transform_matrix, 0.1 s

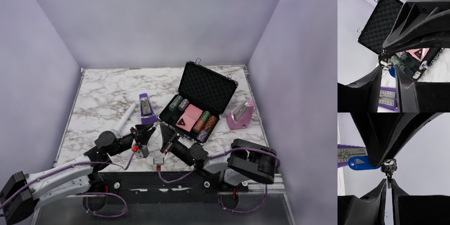R 205 -10 223, 57 79 21, -20 -11 97, 7. L 201 29 220, 40 -92 -1, -60 -25 -76, 19. Camera -124 -47 905, 50 1 -86, -2 -100 -2
right matrix: -0.796 -0.200 0.571 0.205 0.598 -0.115 0.793 -0.010 -0.093 0.973 0.211 0.223; gripper: 0.007
left matrix: -0.699 -0.595 0.396 0.201 -0.308 -0.248 -0.918 0.029 0.645 -0.764 -0.010 0.220; gripper: 0.019

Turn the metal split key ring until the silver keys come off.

right matrix: -0.794 -0.201 0.574 0.205 0.601 -0.117 0.790 -0.010 -0.091 0.973 0.214 0.223; gripper: 0.000
left matrix: -0.704 -0.591 0.394 0.199 -0.313 -0.240 -0.919 0.034 0.638 -0.770 -0.016 0.217; gripper: 0.006
